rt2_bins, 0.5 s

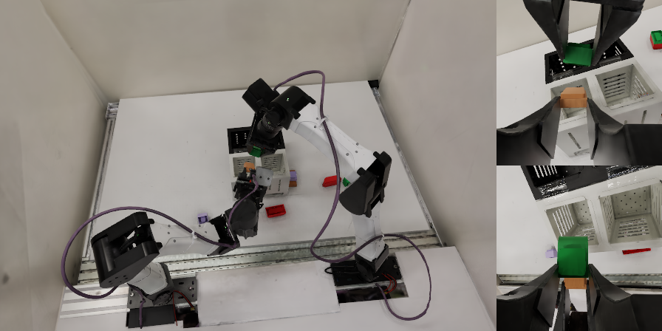R 326 -8 232, 34 19 -92, -28 -91 -29, 31. L 266 16 208, 98 -19 1, -19 -96 -22, 31. Camera -184 49 966, 53 -3 -85, -10 -100 -2

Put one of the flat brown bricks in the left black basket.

0 131 110 112 99 121 151 194 163 166 143 124 173 142 196
